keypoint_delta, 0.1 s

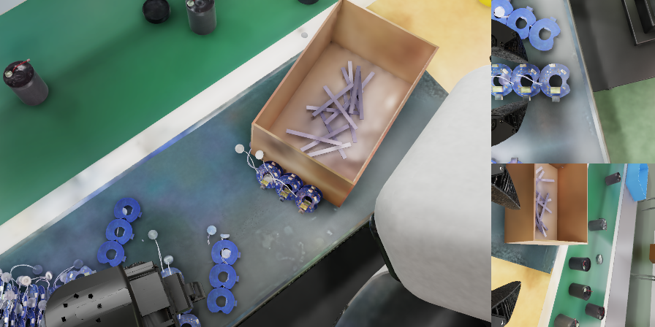R 411 736 475, -70 58 41, 51 2 86, 92. L -121 935 64, 3 100 4, -93 4 -38, 53. Camera 958, 0 95 33, 100 0 0

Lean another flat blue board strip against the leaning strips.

L517484513531503528505488528
